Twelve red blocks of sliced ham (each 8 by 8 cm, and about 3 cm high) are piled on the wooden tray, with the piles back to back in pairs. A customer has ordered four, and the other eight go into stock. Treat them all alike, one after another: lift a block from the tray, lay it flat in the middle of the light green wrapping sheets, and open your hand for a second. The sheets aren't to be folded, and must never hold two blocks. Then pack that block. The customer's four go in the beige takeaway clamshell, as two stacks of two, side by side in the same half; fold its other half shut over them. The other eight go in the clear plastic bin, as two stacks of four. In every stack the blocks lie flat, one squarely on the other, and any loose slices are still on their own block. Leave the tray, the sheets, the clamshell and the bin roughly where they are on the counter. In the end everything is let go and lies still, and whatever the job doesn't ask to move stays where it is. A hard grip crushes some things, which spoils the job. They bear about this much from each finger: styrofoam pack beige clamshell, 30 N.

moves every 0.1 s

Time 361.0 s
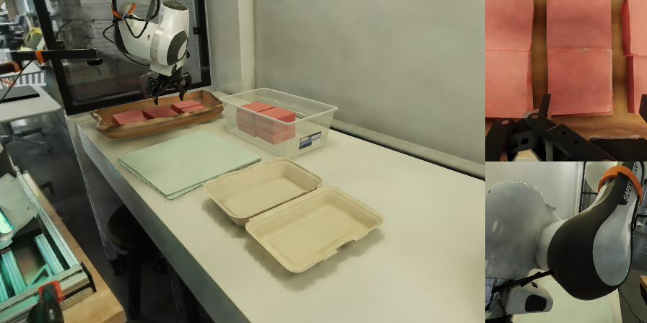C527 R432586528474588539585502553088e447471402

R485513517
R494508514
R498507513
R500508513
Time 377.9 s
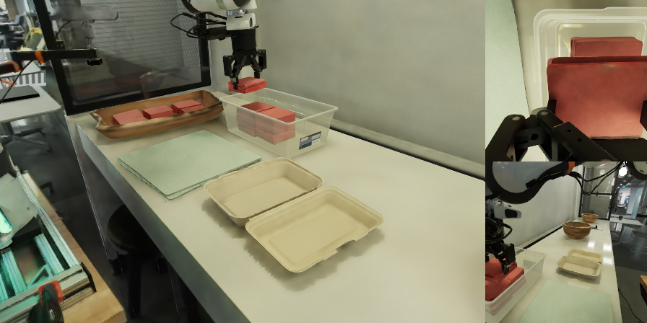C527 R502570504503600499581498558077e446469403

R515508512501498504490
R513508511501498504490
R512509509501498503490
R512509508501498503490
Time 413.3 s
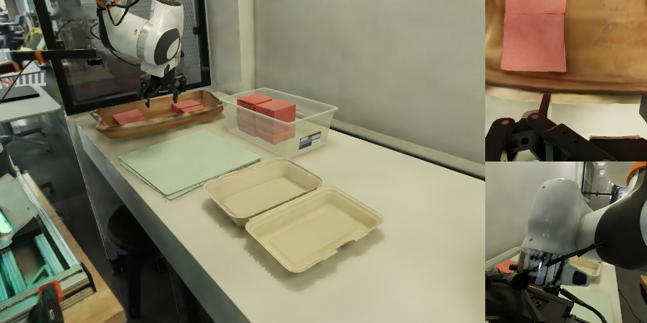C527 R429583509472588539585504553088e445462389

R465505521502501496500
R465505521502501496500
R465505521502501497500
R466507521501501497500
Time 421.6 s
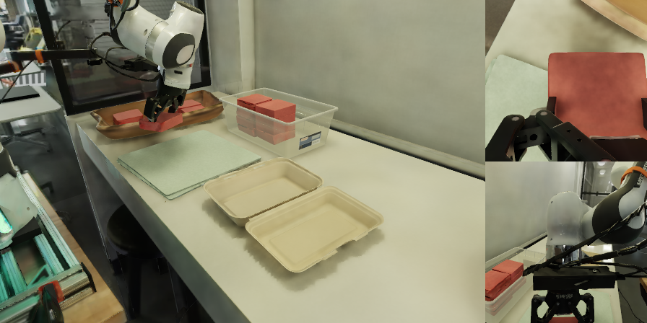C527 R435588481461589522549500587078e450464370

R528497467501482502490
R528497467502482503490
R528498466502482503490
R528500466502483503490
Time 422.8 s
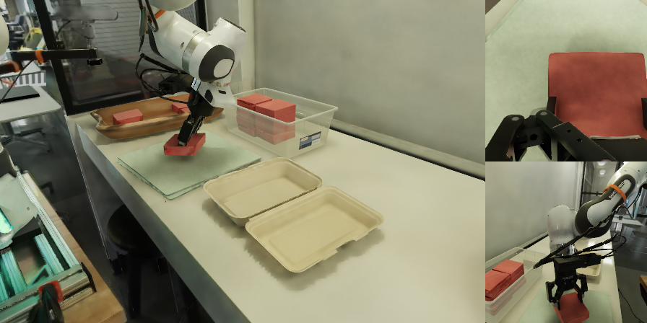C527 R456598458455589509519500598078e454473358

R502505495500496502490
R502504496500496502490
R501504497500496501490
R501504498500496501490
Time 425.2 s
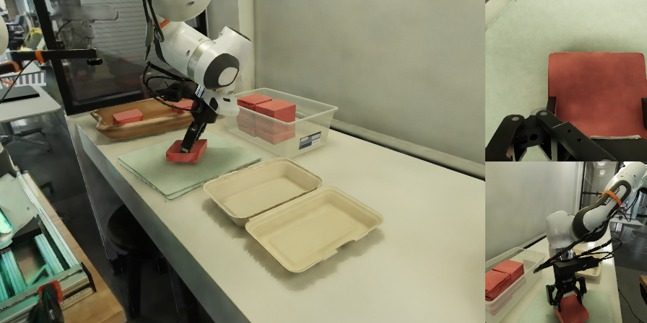C527 R457602457453588507515500599078e456477358

hold
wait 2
R499500500500500500514
R499500500500500500511
R499500500500500500511
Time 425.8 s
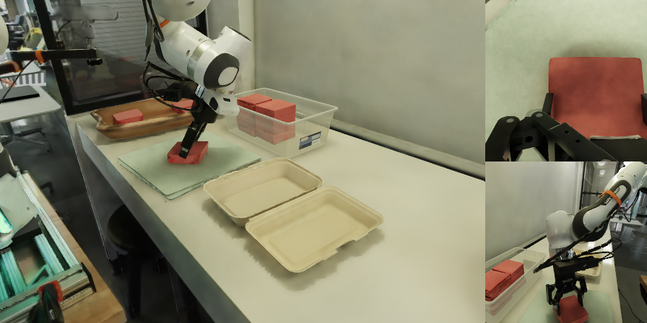C527 R457602457453588507515500599084e456477358

R499500499500500500505
R500502498499500496500
R501503498498500491500
R502503498498500485500
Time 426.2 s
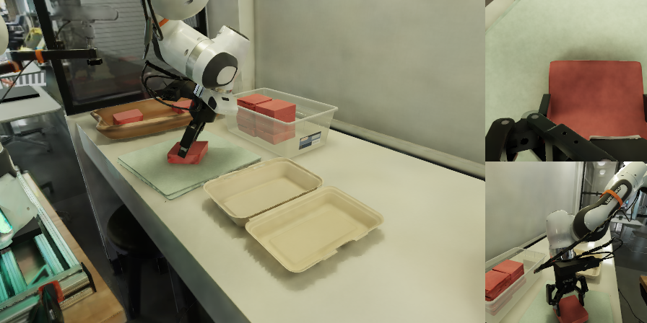C527 R456601457453588507514500599089e456476358

R504504499497501478500
R504505498496501475500
R505505498495501473500
R506505498495501472500
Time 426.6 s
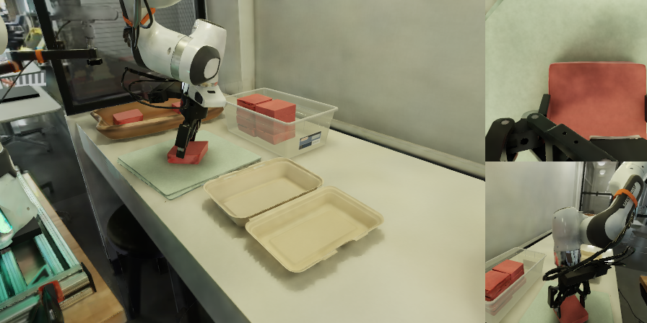C527 R456602457472596505514499599089e451467363

R508504498495501472500
R508502499496501475500
R508500500497500478500
R508499501499500485500
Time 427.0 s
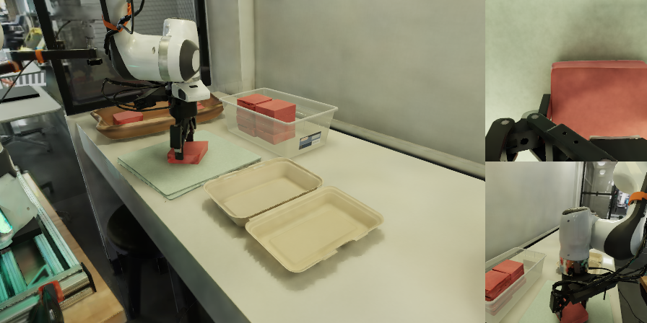C527 R456604456493600499514502599089e446459372

R507498502500501490500
R506499503501501494500
R505501504502501495500
R504502505502500496500
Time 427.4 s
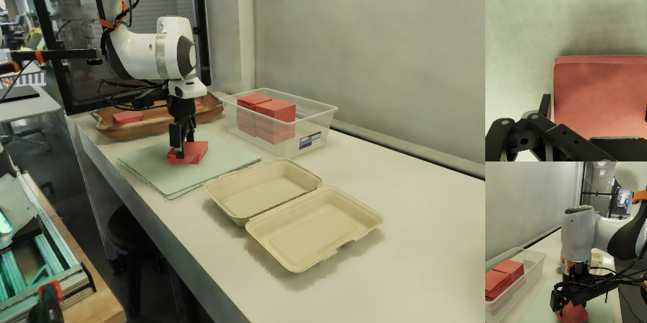C527 R457603456497600498515502599089e443456375

R502502505502500497500
R501502504502500498460
R501501503501500498460
R501500502501500499460
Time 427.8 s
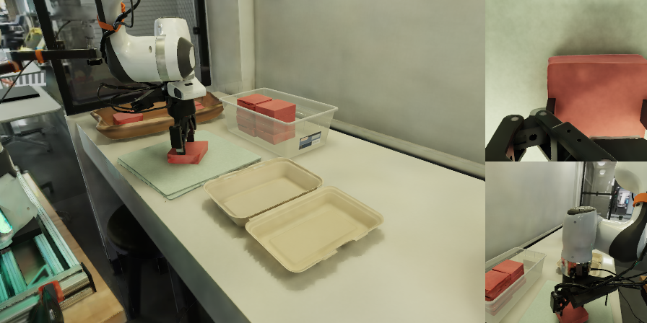C527 R458603457500600500515500599078e443456376

R500501500500500499460
R500501500500500500460
R500501500500500500460
R502490498
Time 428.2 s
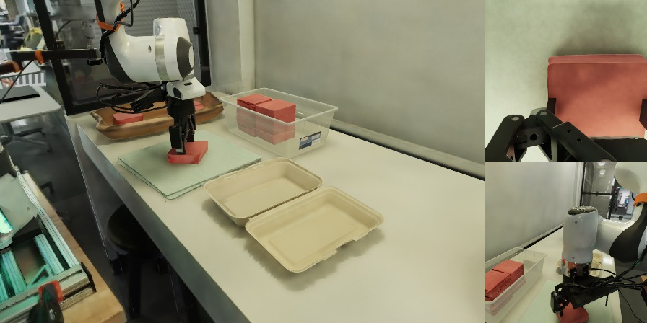C527 R458603457500600500515500599078e442455376

R503480497
R508470489500497500490
R512462480500495501490
R518465468499490501490
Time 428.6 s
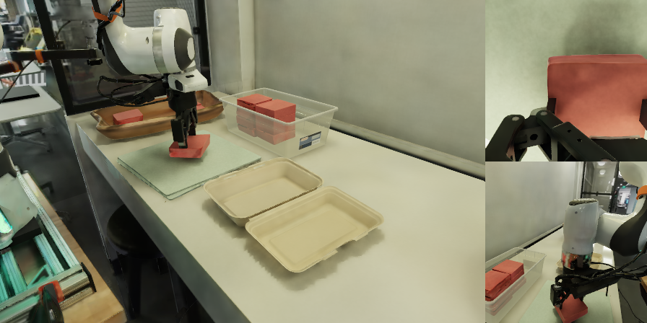C527 R461597455501600502513498599078e439452373

R522471459498488501490
R523481455498486501490
R522487455498485502490
R522490457498484502490
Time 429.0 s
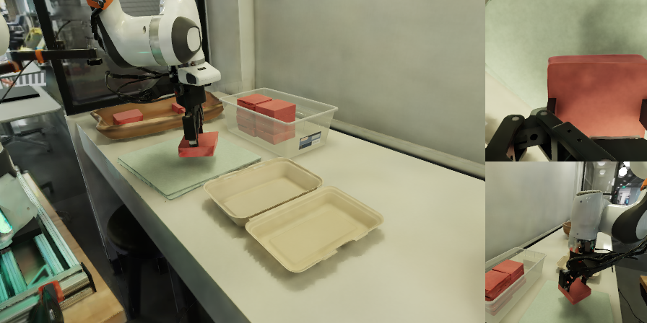C527 R469592443502600501500499600078e434447364

R522491459499484502490
R522491461499484502490e493500468
R523491461499484502490e493501468
R525491461499483502490
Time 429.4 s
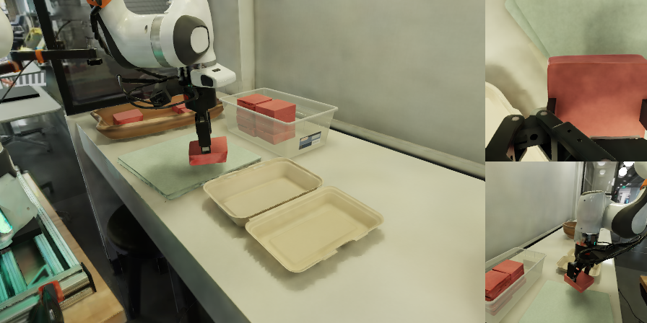C527 R476592430502600500486500599078e431447357

R525491463500483502490
R526492464500483502490
R527492465500483502490
R528492467501483502490
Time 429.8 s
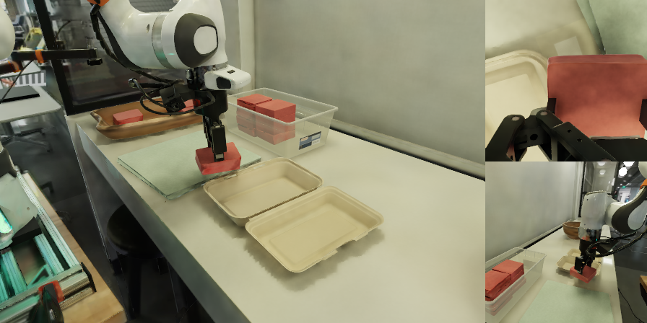C527 R483591417502600498471502596078e429447350

R530492467501483502490
R531492468502484502490
R529492472502485502490
R525493479502488502490
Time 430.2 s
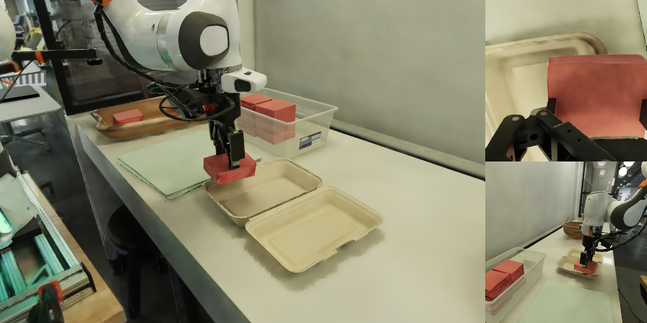C527 R490590407502600498460503591078e428448345

R521493484502489502490
R519493488502491502490
R517494490502492502490
R516494491502493502490
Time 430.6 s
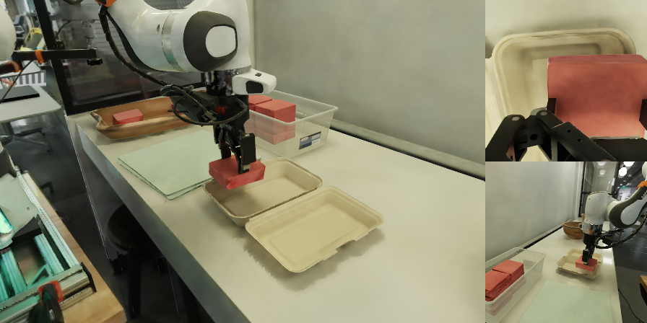C527 R494590401501600498452502588078e428449341

R514494493502494502490
R513495494502495502490
R513495494502496501490
R513496494502496501490
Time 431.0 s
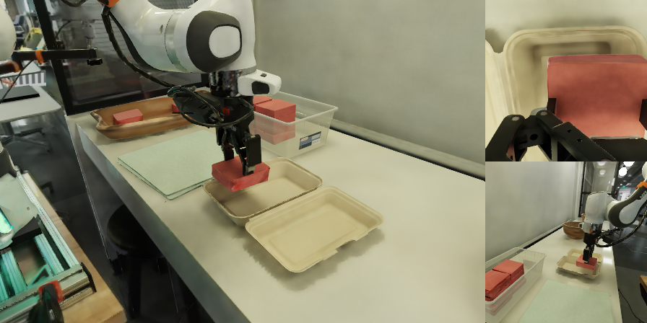C527 R496590399501600498450502586078e428450340

R513497493502496501490
R511497494502496502490
R510497496502497502490
R509496498502498502490
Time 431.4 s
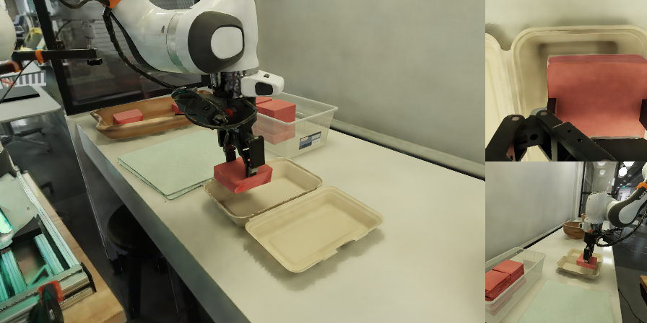C527 R497590398501600498448502586078e428451338

R508496499502498501490
R507496499502498501490
R507496499502498501490
R506496499
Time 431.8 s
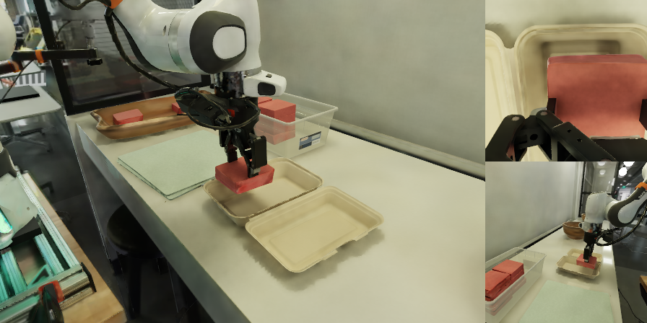C527 R498590397501600498448502585078e428452338

R504497501
R502498502
R500499503
R499499502
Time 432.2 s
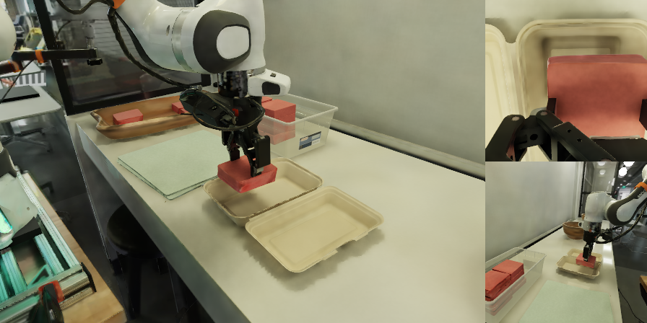C527 R499589397500600501447499585078e428453335

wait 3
R499500498
R499500498
R499500498
hold
R499500498
R501508496
R503516494
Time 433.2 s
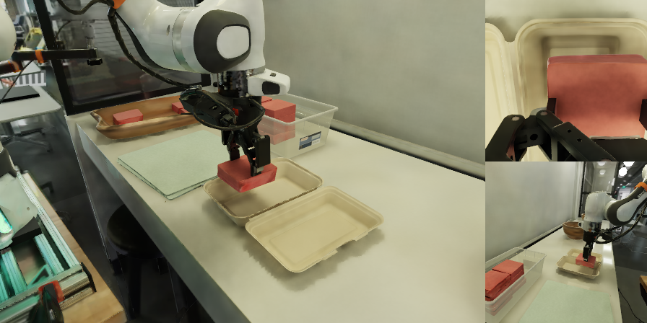C527 R499589398500600501446499584078e428454335

R503524494
R504527498
R505526505502500500490
R506519509
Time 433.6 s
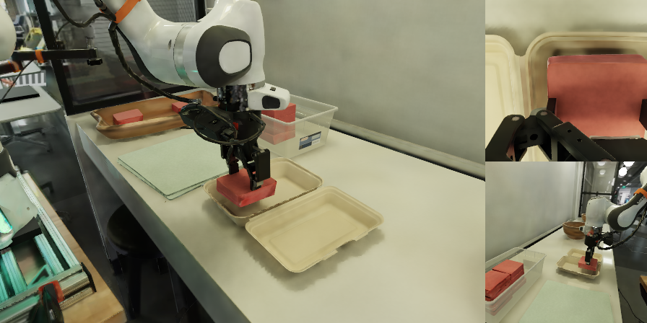C527 R499596393499600497445502584078e431456334

R506517511503501500490
R506516511503502499490
R505516510503502499490
R504516510503502499490
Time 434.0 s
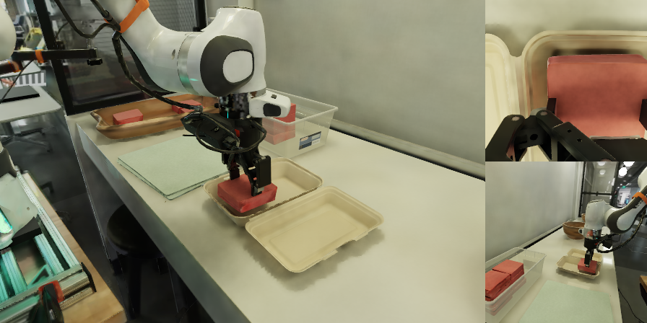C527 R499598393499600497445502583078e433458334

R504513510503502499490
R504513509503502499490
R503514509503501499490
R503513509503501499490
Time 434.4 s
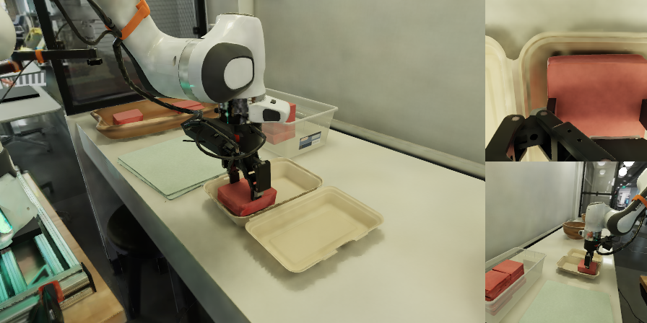C527 R499601393499600497445502583078e434459334

R503511509503502500490
R504508510503502500490
R504507510503502499490
R504506509503502499490
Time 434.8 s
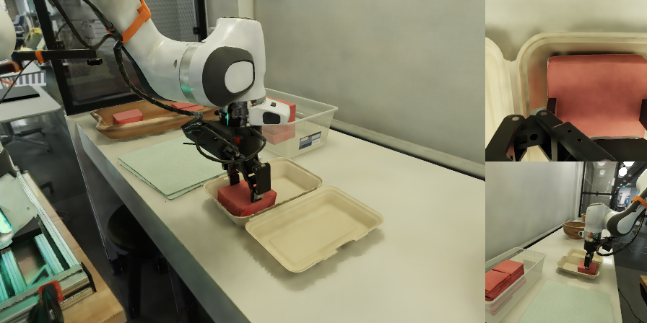C527 R499602394499600498445501584078e435460334

R503506509
R503505508
R502504505
R502502503
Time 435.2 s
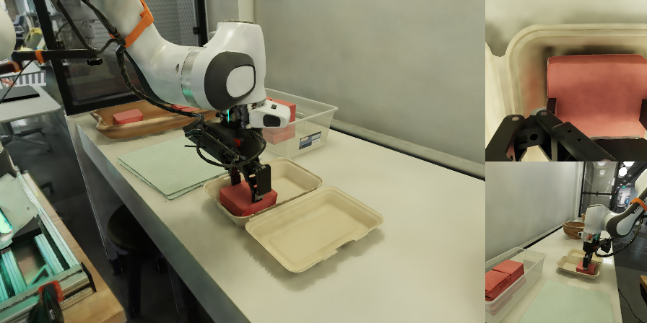C527 R499603396500600500446500584078e436461334

hold
hold
hold
hold
hold
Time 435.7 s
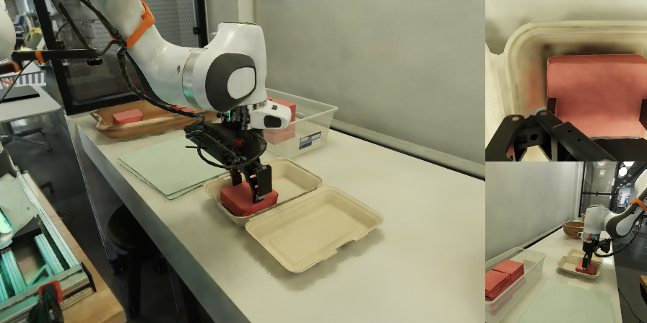C527 R500604396500600501447499585078e436462334

R499499499499499500514
R499499499499499500511
R499499499499500500511
R499499499499500500505
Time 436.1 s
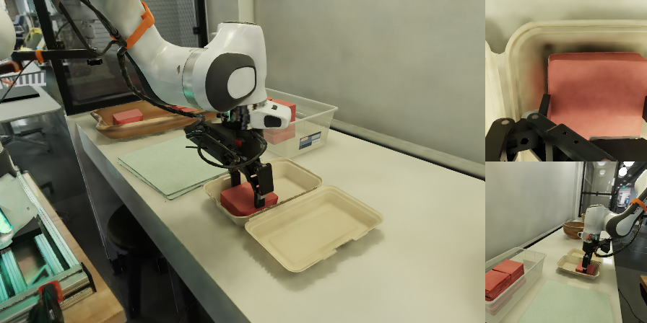C527 R500604396500600501446500584089e436462334

R499499499
R499499499
R498488500
R498477500
R496463500500502502500
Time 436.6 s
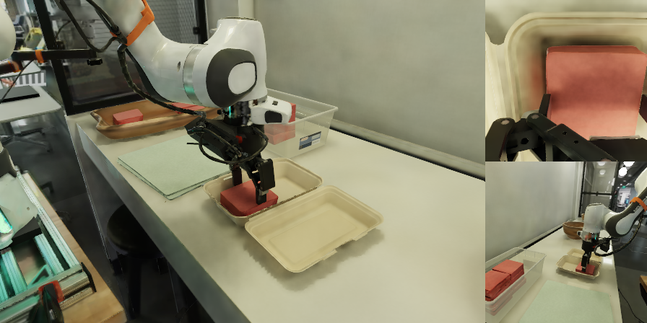C527 R501601398502600501446500584089e435460334

R492454498499504503500
R483453501499505505500
R476456506499505506500
R467467515499506507500
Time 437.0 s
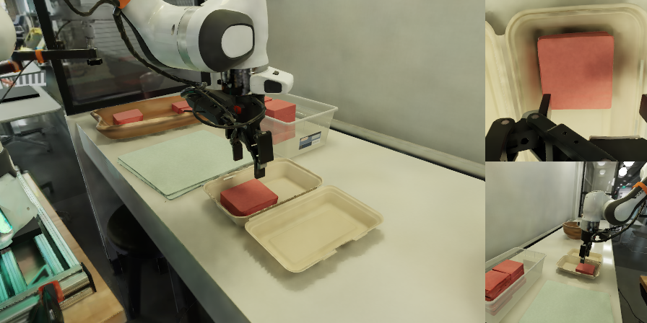C527 R500587401500600502452498588089e429454335

R462476521499508508500
R460487525500511509500
R459494528500513510500
R460498529500515510500
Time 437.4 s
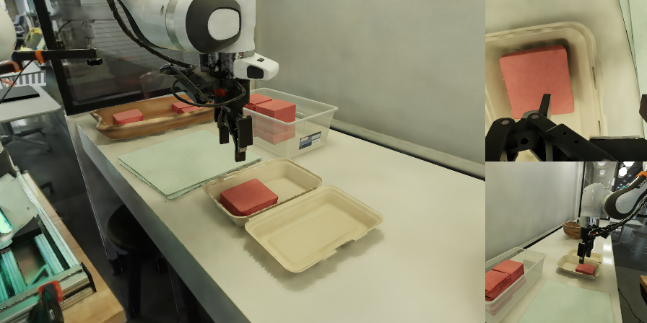C527 R492583410495600504459494591089e427450339

R461500532501516511500
R462500534501516511500
R463500535501516511500
R463500536501516510500
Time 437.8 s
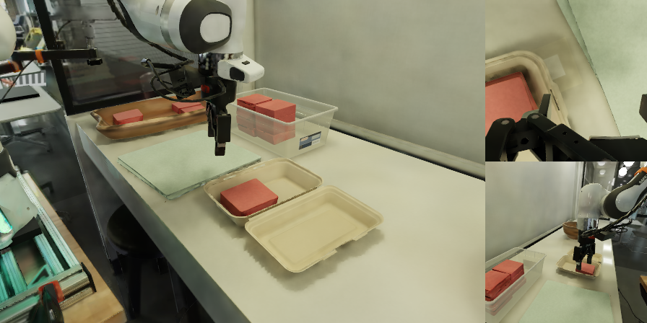C527 R481583422486599507477490597089e429450342

R463500537501516510500
R463500539502516510500
R464500540503516510500
R465500541503516510500
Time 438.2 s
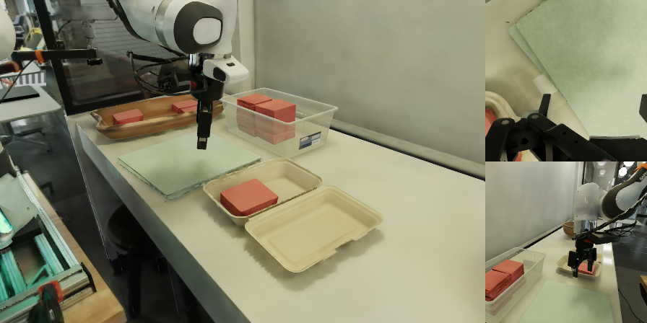C527 R471584433480598509492489599089e431450346

R465501542504517511500
R465501542504517511500
R465502542505517511500
R465503542505517511500
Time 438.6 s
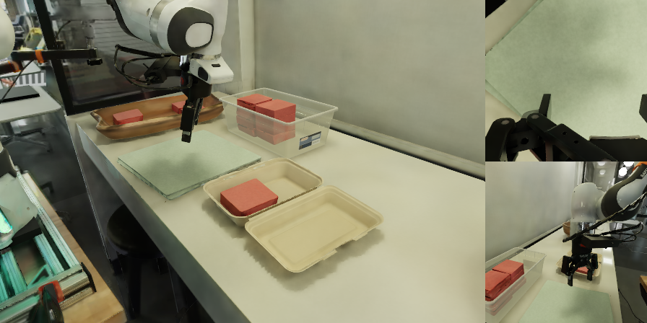C527 R462583444475596515509487599089e434451351

R465504542505517511500
R465503542505517511500
R465503543505517511500
R465503542504517512500
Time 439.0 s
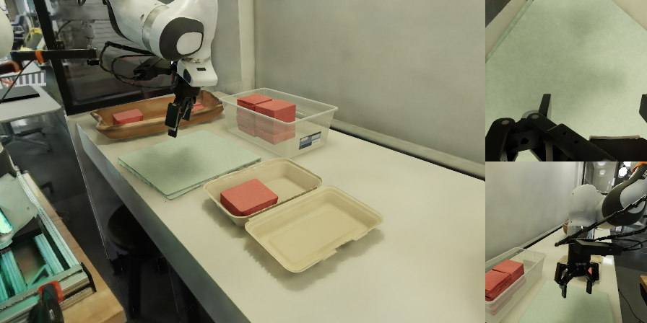C527 R453584456471593522525486596089e438453355

R465503542504517512500
R465503542504517512500
R465503542504517511500
R465503541504518511500
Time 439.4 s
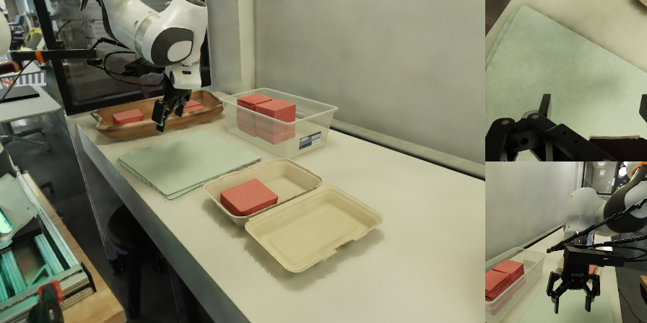C527 R444584469467590529541486590089e441455360

R465503541504518512500
R465503540504517512500
R466503540503517512500
R466503540503517512500
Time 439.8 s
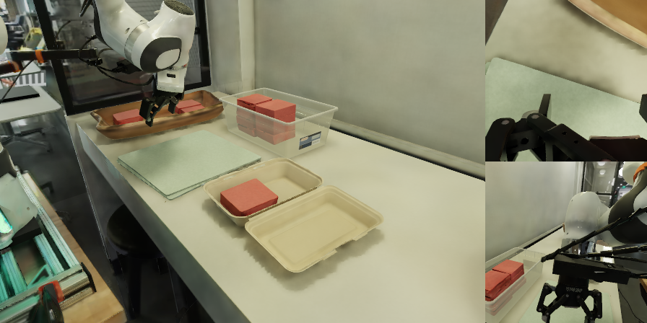C527 R435585481465586537556488582089e444457368

R466504540503517511500
R467504540503517511500
R467505540503517511500
R467505539502517511500
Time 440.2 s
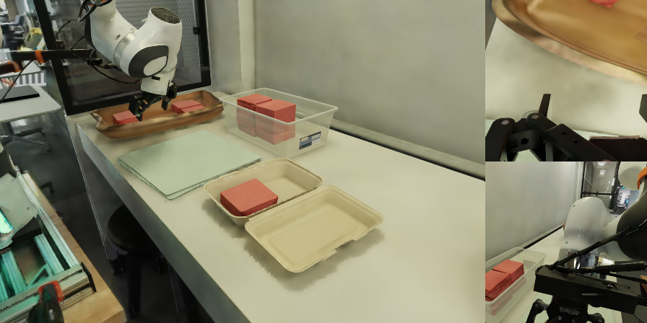C527 R425585493465582545569490572089e446460377

R468505539502516511500
R469505539502516511500
R471505540501515510500
R472506541501513509500
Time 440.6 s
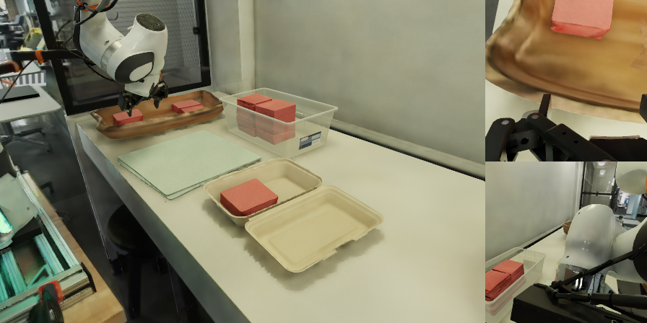C527 R415585504465578552579494561089e446462388

R472507542501511508500
R472507542500510507500
R472508542500508506500
R473508542500506505500
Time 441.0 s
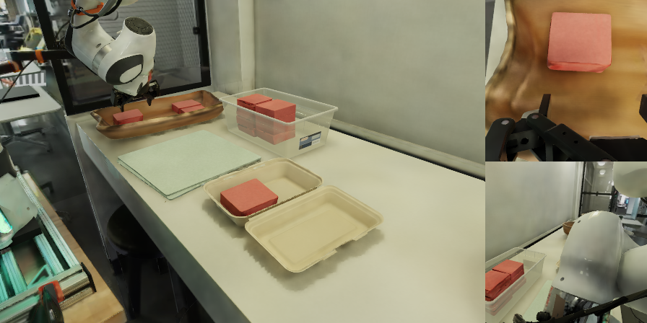C527 R406585516466576555583497555089e443465400

R473509542500505504500
R474512541499504503500
R476514538499503503500
R480515534499503503500
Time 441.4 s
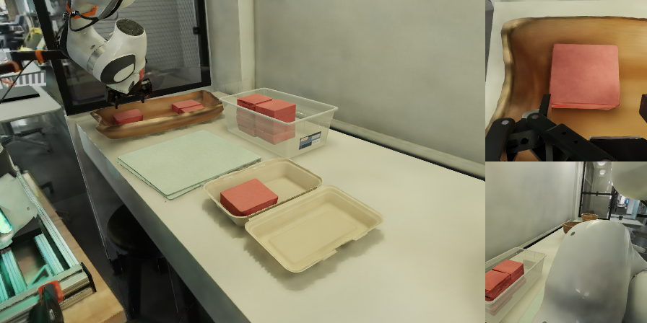C527 R397585528466576556584498555089e438467412

R484515529499503503500
R492514519499503502500
R495517514499503502500
R497519510498503502500
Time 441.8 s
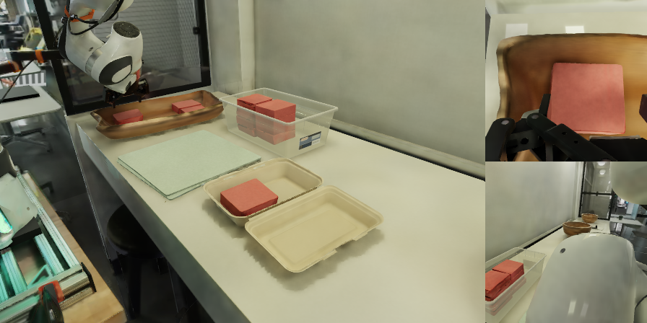C527 R393587534466575556584497554089e435469418

R497520509498503503500
R497519508498503503500
R497518507499503503500
R498518506499503502500
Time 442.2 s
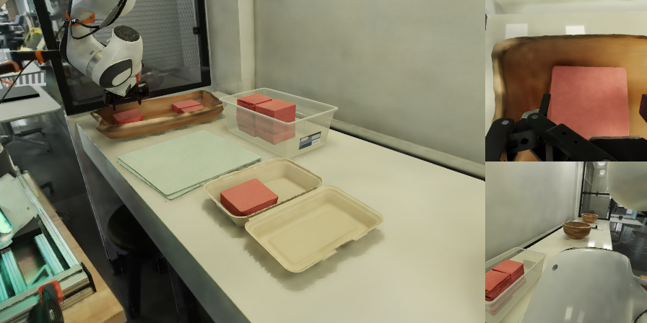C527 R392590536466575556584498554089e434471421

R499519504499503502500
R500520503498503502500
R500518502498502502500
R501515501498502502500
